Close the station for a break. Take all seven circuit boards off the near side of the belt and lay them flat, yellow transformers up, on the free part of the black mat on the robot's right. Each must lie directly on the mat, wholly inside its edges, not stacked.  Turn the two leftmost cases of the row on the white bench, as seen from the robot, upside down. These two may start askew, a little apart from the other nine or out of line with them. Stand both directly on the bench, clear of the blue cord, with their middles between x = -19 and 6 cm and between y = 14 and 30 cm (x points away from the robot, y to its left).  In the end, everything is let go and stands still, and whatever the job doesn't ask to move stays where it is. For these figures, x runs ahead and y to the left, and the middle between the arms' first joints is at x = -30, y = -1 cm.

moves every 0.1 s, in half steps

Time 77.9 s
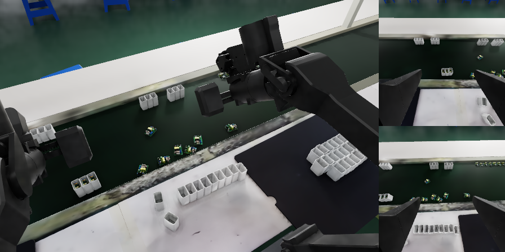C546 R519592365466564569589498545086 L429592317463564567588501547086

R499504506
R501516523497502496500
R501534546492502494500
R503552567488502489500
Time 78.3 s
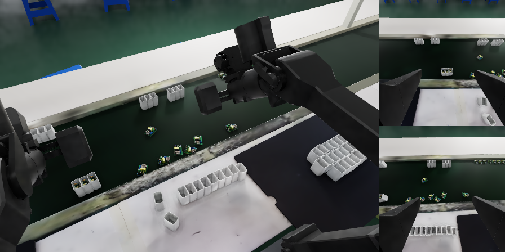C546 R519595369469566568590497544086 L429592317463564567588501547086

R510570584486502488500
R515588596484502487500
R525604602481502488500
R536620603479502489500
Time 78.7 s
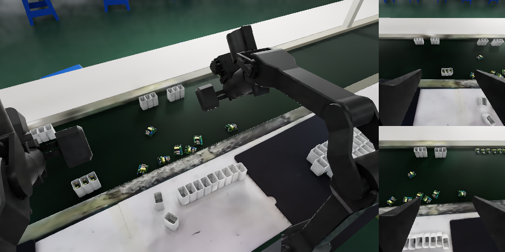C546 R524616390476578558590495544086 L429592317463564567588501547086

R545634599478502491500
R553642587478502491500
R559644572479502493500
R561638560480502494500
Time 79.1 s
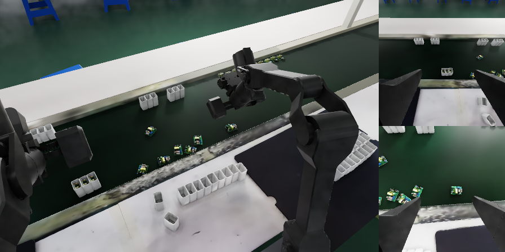C546 R535645406482587546590496543086 L429592317463564567588501547086

R556626543483502498500
R549608531487502500500
R538582518489502499500
R522548509494500499500
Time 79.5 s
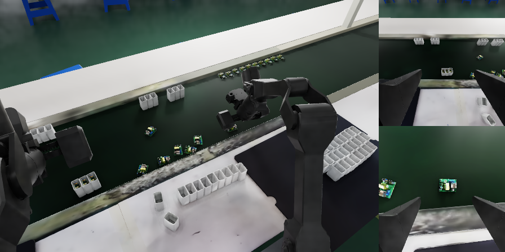C546 R544665411483591537591499542086 L429592317463564567588501547086

R509518505
hold
hold
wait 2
R498508508500502500470
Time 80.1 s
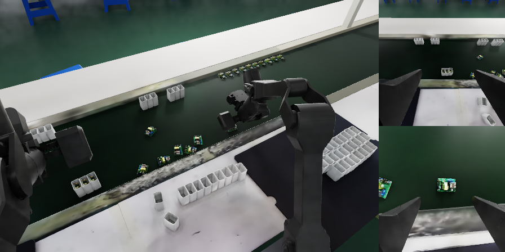C546 R544666411483591537591500542079 L429592317463564567588501547086

R495516518500506500470
R493520521500506500483
R495520522500506500505
R498512512
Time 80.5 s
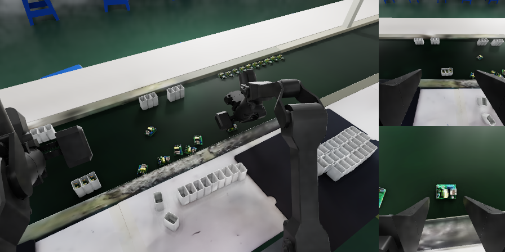C546 R543670415484591538592499540056 L429592317463564567588501547086

R499514506
R496516507
R496524512
R496526512
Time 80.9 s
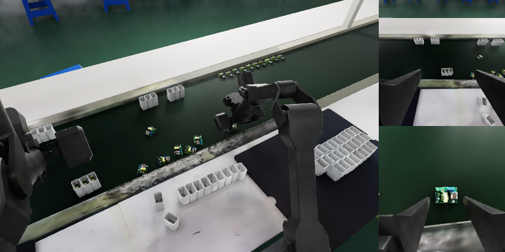C546 R543673417485591538592499539056 L429592317463564567588501547086

R498518508
R500512504
R497508505
R498506504500502500478
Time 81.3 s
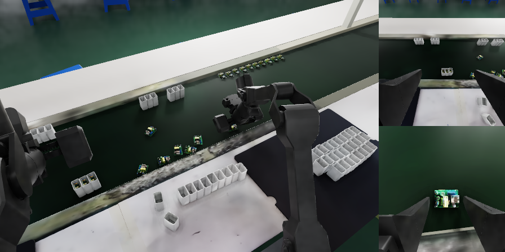C546 R542676418485591538592499539056 L429592317463564567588501547086

R499502502500502500478
R501502498500500500491
hold
hold
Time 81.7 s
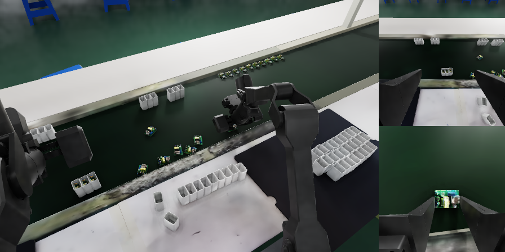C546 R542676418485591538592499539039 L429592317463564567588501547086

hold
R500480500500500500506
R500456500
R511432488
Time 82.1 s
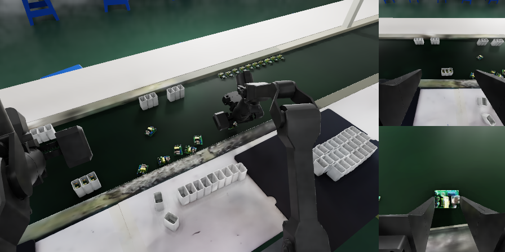C546 R542671417485591538592499539039 L429592317463564567588501547086

R520422470
R514452478
R504484493
hold
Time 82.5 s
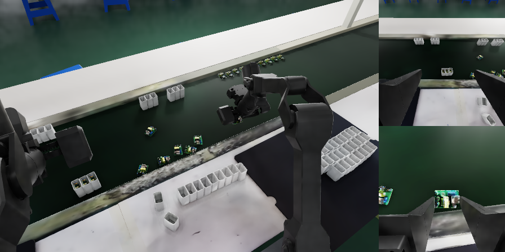C546 R544662414485591538592499539039 L429592317463564567588501547086

hold
hold
hold
R504502497500504500500
R509500491497510501500
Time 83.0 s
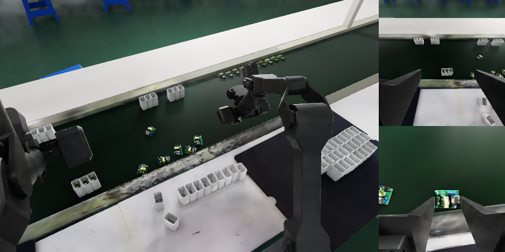C546 R545663414485591538593500537039 L429592317463564567588501547086

R519502481496520500500
R527500471493532501500
R534502461491542500500
R540500454491548500500
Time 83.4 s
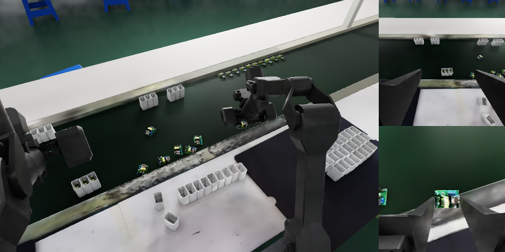C546 R550663408494593535599501515039 L429592317463564567588501547086

R547502446494554499500
R549504438494560499500
R550504431496562498500
R552502428497564496500
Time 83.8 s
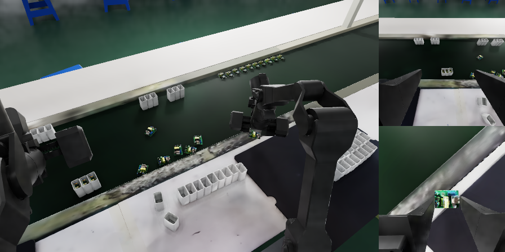C546 R560663395510594531597498474039 L429592317463564567588501547086

R553502426500564496500
R550502427502564496500
R546504427505560496500
R542502429506556494500
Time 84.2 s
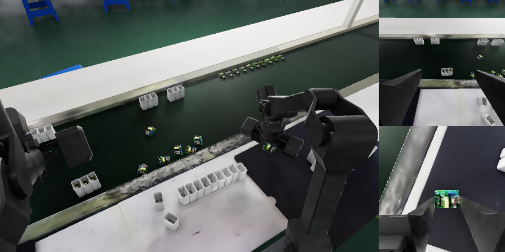C546 R570663380527593525576495436039 L429592317463564567588501547086

R539502435506550494500
R532500444507544495500
R527500453507534495500
R519500465506524497500
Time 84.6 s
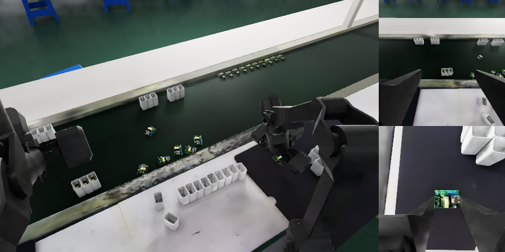C546 R576663369537591520556496417039 L429592317463564567588501547086

R510500481504514497500
R504498493503506499500
hold
hold
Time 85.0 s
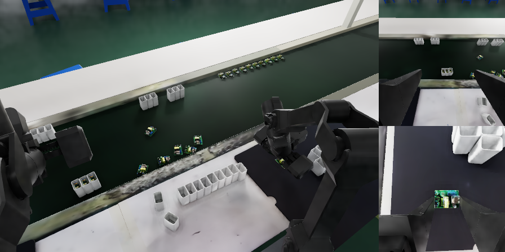C546 R577663367539590520552496415039 L429592317463564567588501547086

hold
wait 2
R500512500
R500524500
R500528500
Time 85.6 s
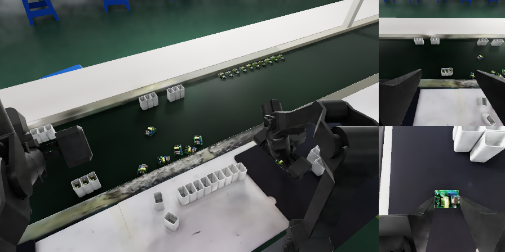C546 R577666367539590520552497415039 L429592317463564567588501547086

R500520500
R500514500
R500508500
R500506500
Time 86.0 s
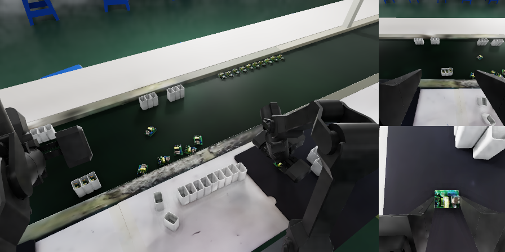C546 R577668367539590520552497415039 L429592317463564567588501547086

R500502500498500499519
R501498498498500499519
R500480500500502500510
R500464500
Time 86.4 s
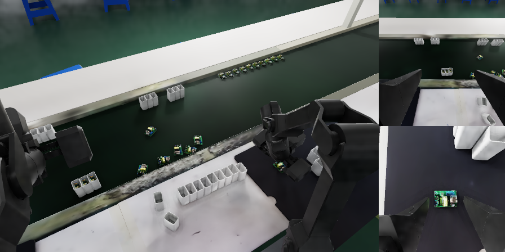C546 R577666367539590519552496415057 L429592317463564567588501547086

R484450509500500500487
R467444514500500500487
R474464511
R494486503
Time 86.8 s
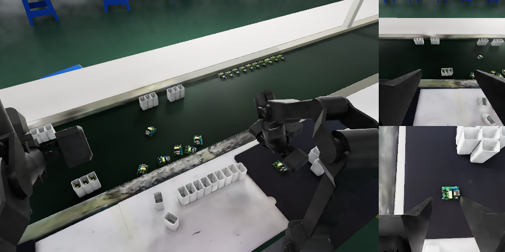C546 R573658369539590519551496414045 L429592317463564567588501547086

R502500501
hold
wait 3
R487500511500492500500
R457500538496474503500
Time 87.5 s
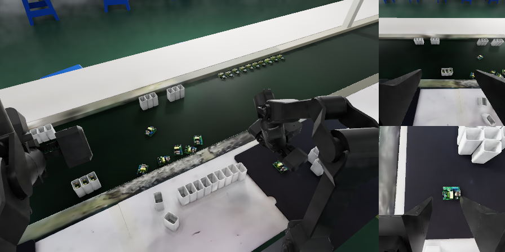C546 R572658371538590520555496416045 L429592317463564567588501547086

R412502573493448505500
R369506594492428507500
R335514598493414505500
R313520589493408505500
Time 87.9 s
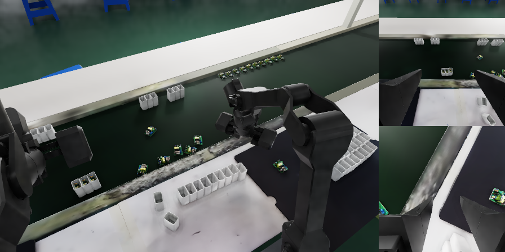C546 R544661389521593530589495454045 L429592317463564567588501547086

R306524567494410503500
R318524544496418503500
R355522523496434503500
R410514511499460502500
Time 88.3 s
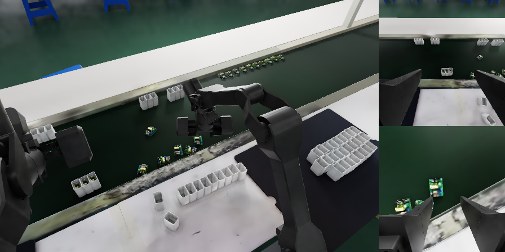C546 R511666397501595532600497505045 L429592317463564567588501547086

R464506504500484500500
R493502501
hold
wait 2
R499512506
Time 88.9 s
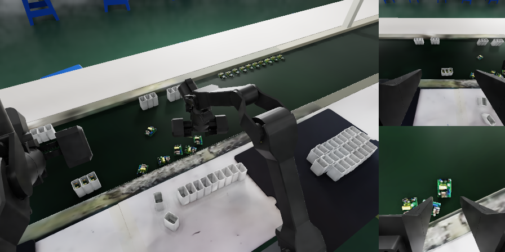C546 R509667397500595532600497508045 L429592317463564567588501547086

R498522512
R499526515500502500500
R497526514
R498516508
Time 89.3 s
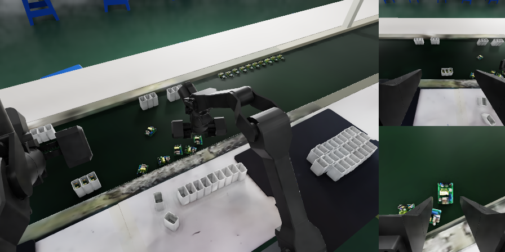C546 R508672399500595532600497508045 L429592317463564567588501547086

R499518506
R500522509
R500520509
R500512504
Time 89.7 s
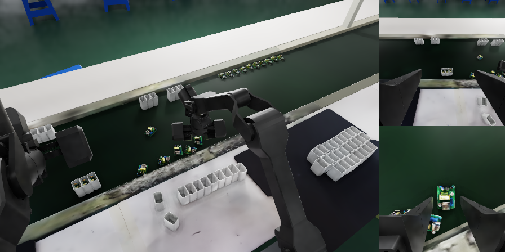C546 R508675401501595532600497508045 L429592317463564567588501547086

R500508504
R501506503500500500474
R502502501500500500474
R500500500500500500488
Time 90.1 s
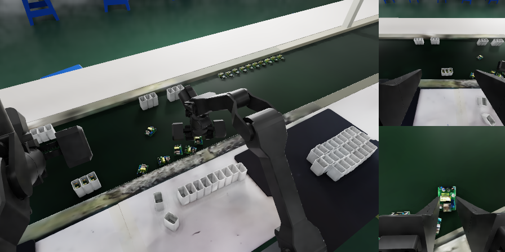C546 R508676401501595532600497508023 L429592317463564567588501547086

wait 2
R500500500500500500495
R500478500500500500505
R500456500
R515434490
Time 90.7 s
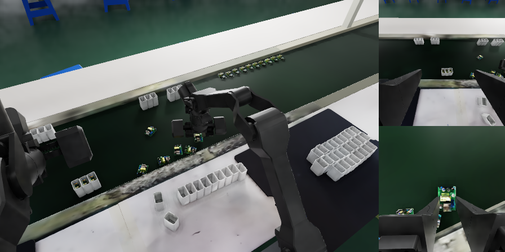C546 R509670401501595532600497508023 L429592317463564567588501547086

R529424479
R522452484
R506484494
hold
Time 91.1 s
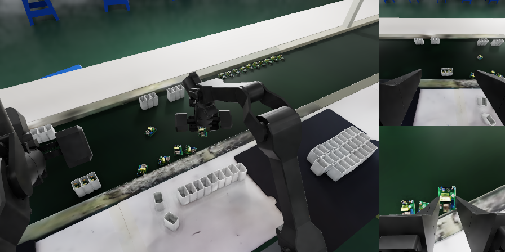C546 R512662399501595533600497507023 L429592317463564567588501547086

hold
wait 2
R507500499
R527498496497496501500
R553496490496492500500
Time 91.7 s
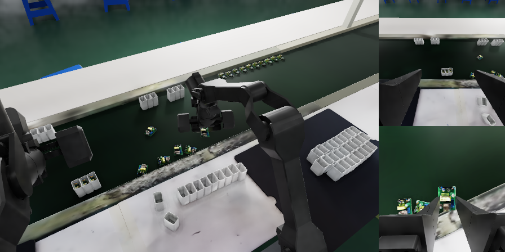C546 R515662398500595531600497509023 L429592317463564567588501547086

R577496479496486498500
R594498468496482498500
R607498457496478500500
R613502444496476500500
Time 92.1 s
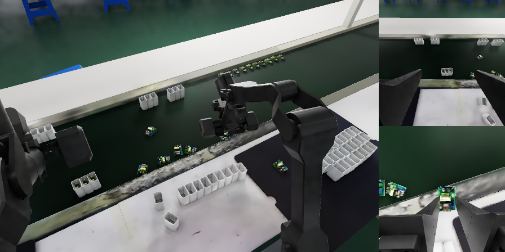C546 R534661391496596528598498522023 L429592317463564567588501547086

R610504434497476501500
R601506425499476502500
R590508416499476502500
R577512414502476501500
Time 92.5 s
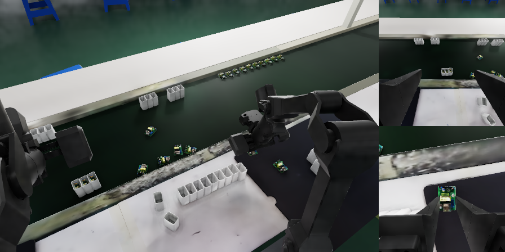C546 R554662375490596526593500538023 L429592317463564567588501547086

R563514416504478502500
R549512424505480503500
R534510436506482501500
R521510452504488500500
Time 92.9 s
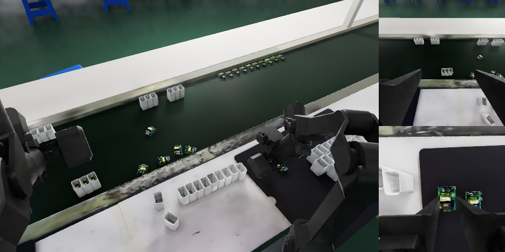C546 R562664362485595527587500549023 L429592317463564567588501547086

R511506472502492501500
R507502488
R501500498
hold
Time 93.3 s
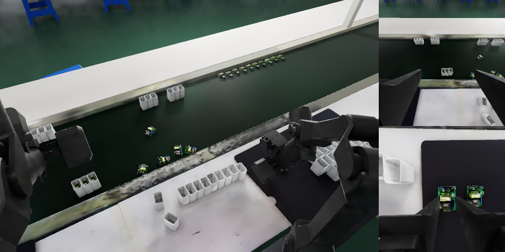C546 R564664359483595527586501552023 L429592317463564567588501547086

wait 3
R501512498
R501524498
R500528500
R500520500
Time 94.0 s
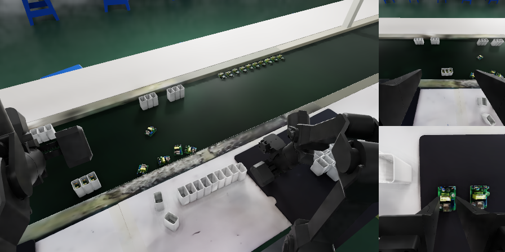C546 R564668359483595527586501552023 L429592317463564567588501547086

R500514500
R500508500
R500506500
R499502497500500500518
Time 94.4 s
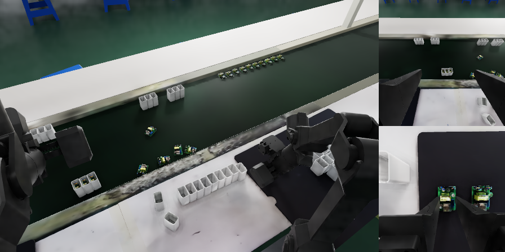C546 R564670359483595527586501552027 L429592317463564567588501547086

R501500498500500500518
R500482500500500500511
R500464500
R473434513502500501514
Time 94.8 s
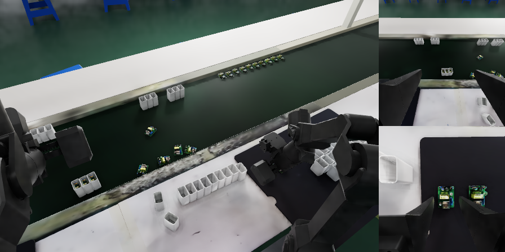C546 R563665359483595527586500552045 L429592317463564567588501547086

R448418522500500500514
R462444516500500500506
R488482505
hold
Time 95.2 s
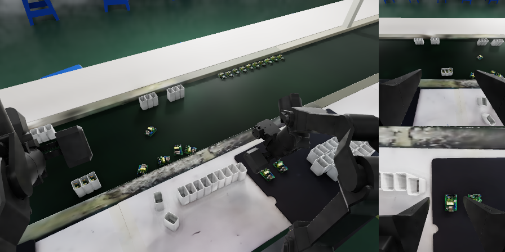C546 R557656362483595527586500551056 L429592317463564567588501547086

hold
hold
hold
R498500504
R490496515500492500500
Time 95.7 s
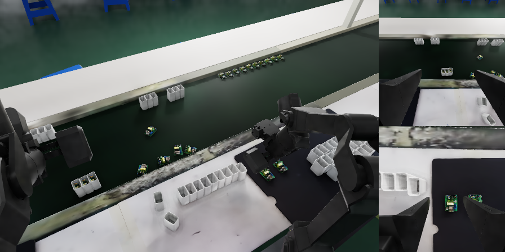C546 R557656362483595527585500552056 L429592317463564567588501547086

R475492530500480500500
R460490545499470497500
R446490555499462497500
R431492563498456499500
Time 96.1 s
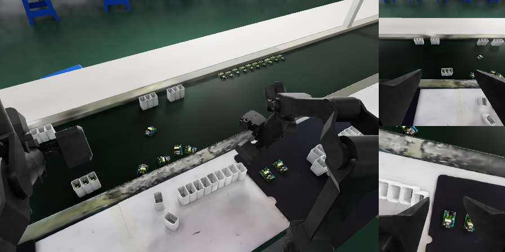C546 R548655372478595522572500569056 L429592317463564567588501547086

R418498565498452499500
R407502564500448500500
R398506559500444500500
R389514552500442500500
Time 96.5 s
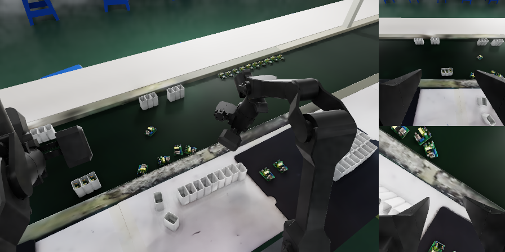C546 R529656384472595512542501591056 L429592317463564567588501547086

R384520543500444500500
R385528530499446502500
R389528521501450503500
R398530509501454503500
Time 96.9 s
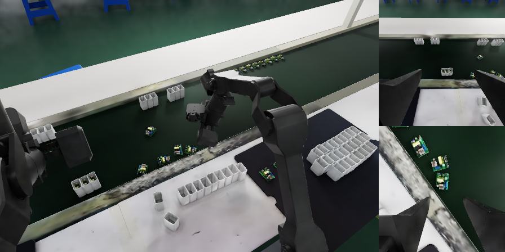C546 R507662390468595500506502600056 L429592317463564567588501547086

R410530502500460500500
R427526497499466502500
R447520497499476502500
R468512497500486500500
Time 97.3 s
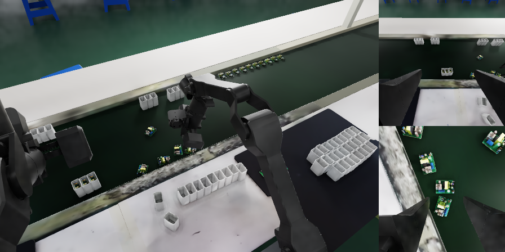C546 R494667389468594492485503599056 L429592317463564567588501547086

R487504500
hold
hold
hold
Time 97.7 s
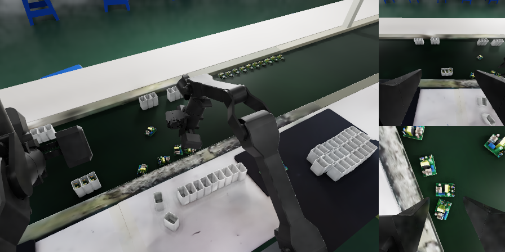C546 R493667389468594492484503599056 L429592317463564567588501547086

hold
R496512500500502500500
R490522497500504500500
R488528498500506500500
R489524499
